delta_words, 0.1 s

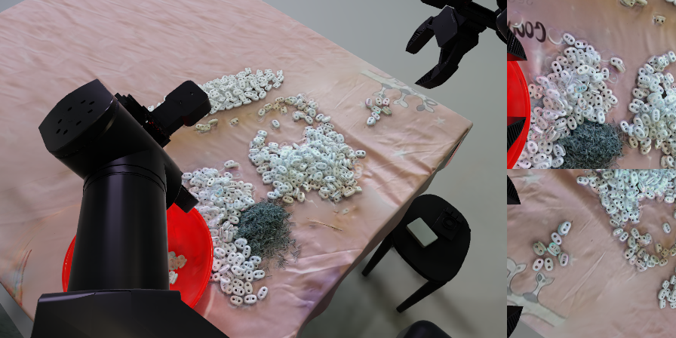R 328 605 616, -41 91 1, 2 -1 100, 94. L -136 600 329, 18 97 16, 67 0 -75, 58. Camera 722, -1 85 53, 100 1 0

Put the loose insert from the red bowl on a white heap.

R right 0 L left 15 down 5 near 27 cw 7 close 1
